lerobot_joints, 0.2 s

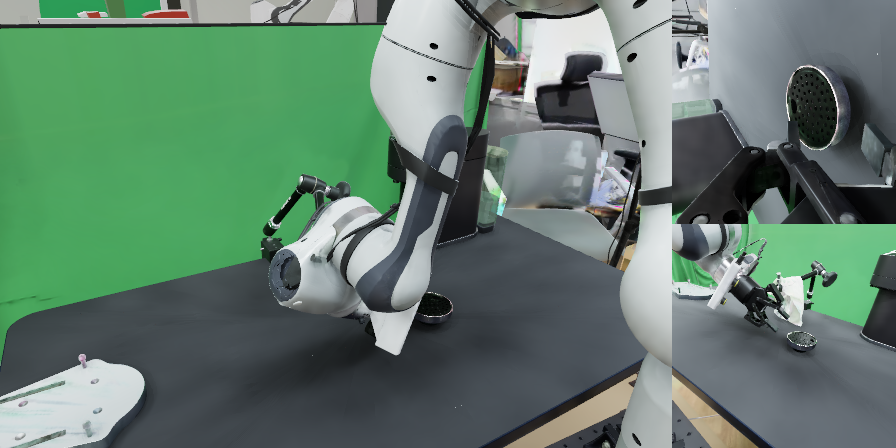R joints 5 29 18 -135 -82 112 72, 465 -3 71, 29 -80 -52, -17 49 -85, 48. Camera -146 422 561, 84 -37 -41, -41 -91 0
{"j1.pos": 4.8, "j2.pos": 29.4, "j3.pos": 18.3, "j4.pos": -135.1, "j5.pos": -82.0, "j6.pos": 112.3, "j7.pos": 71.6, "grip.pos": 57}

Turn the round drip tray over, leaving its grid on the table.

{"j1.pos": 4.1, "j2.pos": 33.9, "j3.pos": 16.0, "j4.pos": -132.9, "j5.pos": -85.8, "j6.pos": 113.8, "j7.pos": 73.7, "grip.pos": 57}
